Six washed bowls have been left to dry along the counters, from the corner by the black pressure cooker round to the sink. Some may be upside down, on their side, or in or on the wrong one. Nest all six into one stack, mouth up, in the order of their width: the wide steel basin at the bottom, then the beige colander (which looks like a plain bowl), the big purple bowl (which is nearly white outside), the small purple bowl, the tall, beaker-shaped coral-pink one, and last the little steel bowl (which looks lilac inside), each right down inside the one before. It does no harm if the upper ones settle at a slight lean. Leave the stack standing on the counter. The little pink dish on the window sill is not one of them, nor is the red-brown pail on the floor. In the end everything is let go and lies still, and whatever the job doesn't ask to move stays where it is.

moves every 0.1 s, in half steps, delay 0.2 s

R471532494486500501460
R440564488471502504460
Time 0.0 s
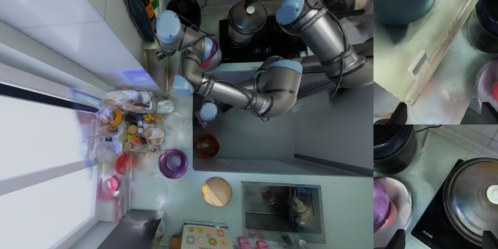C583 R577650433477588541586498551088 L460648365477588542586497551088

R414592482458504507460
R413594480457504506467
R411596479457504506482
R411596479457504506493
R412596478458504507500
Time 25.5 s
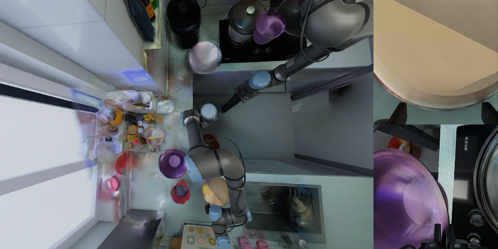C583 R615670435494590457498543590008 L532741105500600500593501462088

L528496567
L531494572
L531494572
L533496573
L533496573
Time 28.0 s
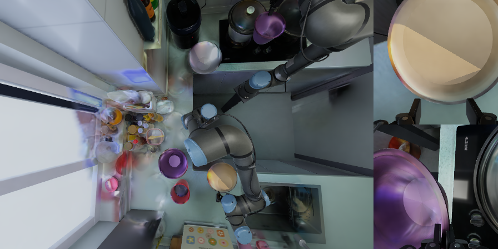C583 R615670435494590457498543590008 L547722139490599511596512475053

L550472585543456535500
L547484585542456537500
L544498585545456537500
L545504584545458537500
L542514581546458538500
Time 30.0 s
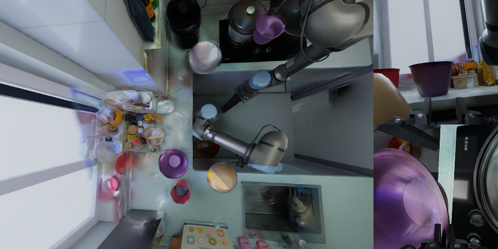C583 R615670435494590457498543590008 L571740197406467504502505600033

L482556503548484552500
L479554494548484552500
L474544479548484552500
L468538466547484554500
L466516459539488544500
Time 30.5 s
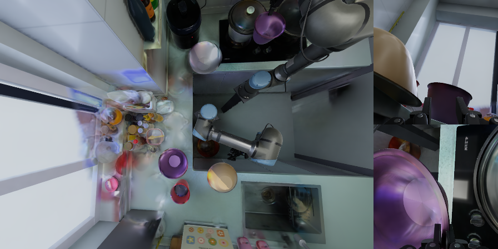C583 R615670435494590457498543590008 L567753198427436474495467594033

L466502457531492535500
L477492474516496518500
L489498488506498508500
hold
hold
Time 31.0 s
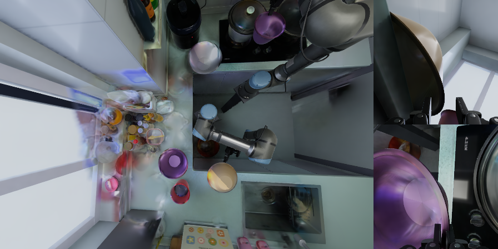C583 R615670435494590457498543590008 L560756190449428452501444583033

hold
hold
L482472488
L463446472
L458436466
L468450469
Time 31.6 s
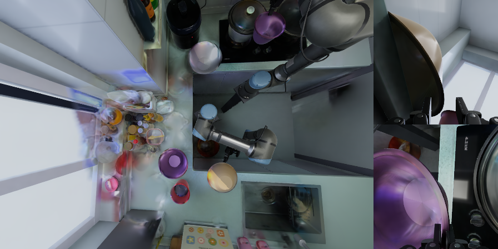C583 R615670435494590457498543590008 L558753189450428452501444583033

L479468478500500500494
L483474483500500500494
L492486491500500500467
L497492495500500500472
L500498497500500500473
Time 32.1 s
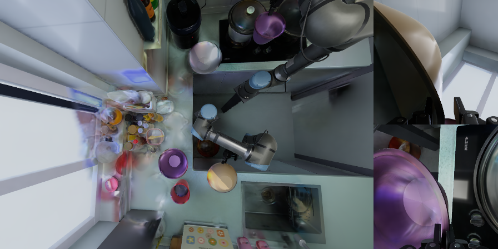C583 R615670435494590457498543590008 L552744184450428452501444583028

L498498499500500500488
L500498500501500498491
L500498500501500498491
L501480506500500500491
L502462510
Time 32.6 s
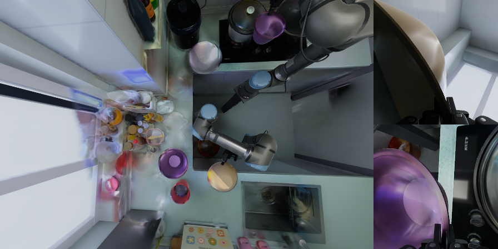C583 R615670435494590457498543590008 L552744183450428452501444583010

L502440517
L502432517
L500452513
L501478506
hold
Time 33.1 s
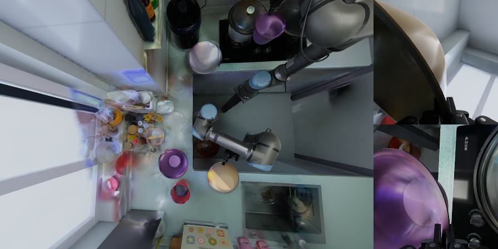C583 R615670435494590457498543590008 L552734186450428452501444583010

hold
L471468520484508495491
L441436537468516489491
L409404555451524484491
L404400558447526483491
L398398561444530483491
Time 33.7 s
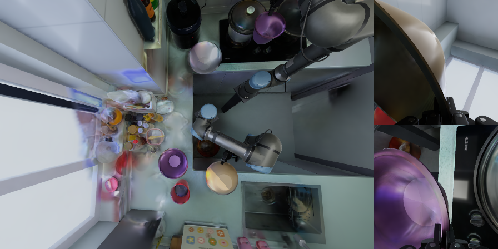C583 R615670435494590457498543590008 L546726190444425464504455589010

L398402561443530484491
L393406562441532483491
L387410563439532483491
L384422560440534482491
L381428560441534480491
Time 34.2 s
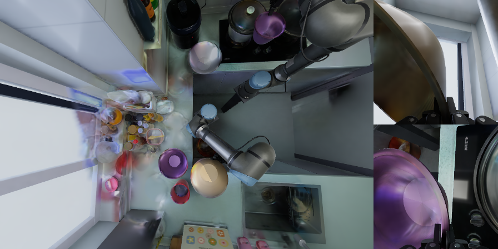C583 R615670435494590457498543590008 L522703204432428513523495597010

L381438560441536480491
L381440563440536479491
L386446567440538482491
L390446568439536483491
L398450574440540488491
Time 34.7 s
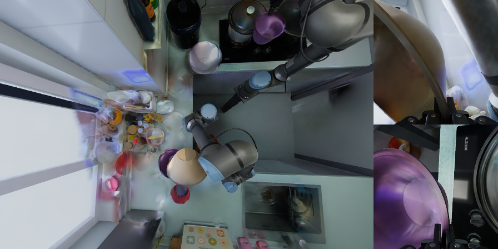C583 R615670435494590457498543590008 L496688218433456560551532580010

L404450577441540490491
L415454583443544494491
L420456585443544497491
L431460588446548500491
L437462590446548503491
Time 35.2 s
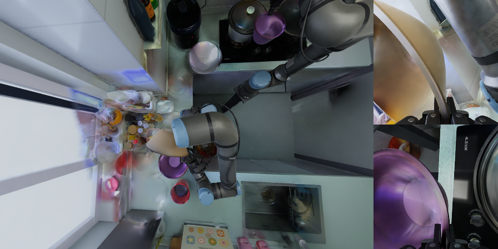C583 R615670435494590457498543590008 L474677235456496590573556539010

L448464592449550505491
L454466594448550507491
L464470595451552506491
L469474598451554509491
L477486600454554509491
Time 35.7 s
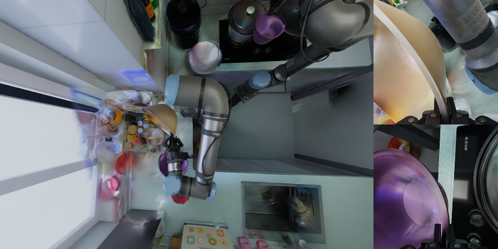C583 R615670435494590457498543590008 L461669256491534593576563484010

L483494603454554512491
L494506611459556513491
L500512624462558515491
L508524636472554518491
L512530644479550522491
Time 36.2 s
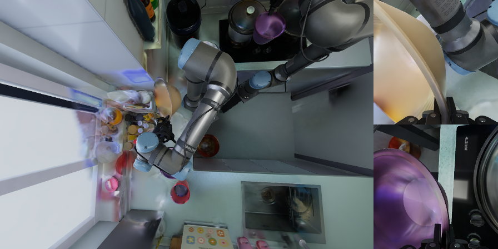C583 R615670435494590457498543590008 L457667279524566572553554434010

L519536647491542524491
L522538647497540523491
L526540645502534523491
L529540645505536525491
L533542643508532525491
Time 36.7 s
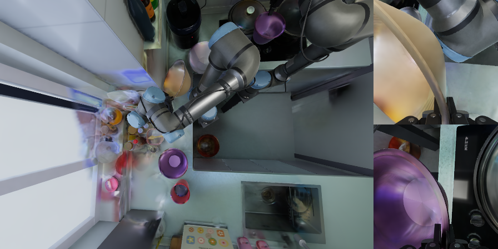C583 R615670435494590457498543590008 L461675311533578553516550415010

L536542643510534526491
L539542642513532526491
L543540643514532527491
L547540642517530527491
L550540641518530528491
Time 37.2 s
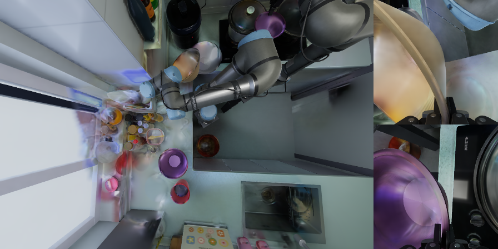C583 R615670435494590457498543590008 L468684344531581550483556419010

L553540641520532529491
L557540639521532528491
L561538637523532529491
L563538634526530529491
L565536626526530529491
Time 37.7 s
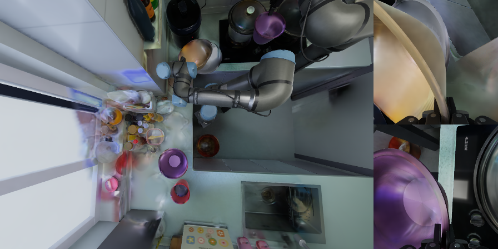C583 R615670435494590457498543590008 L479693375525580555451559436010

L566538618527528527491
L553538587519522521491
L540538561514514514491
L517524527506506505491
L508512512
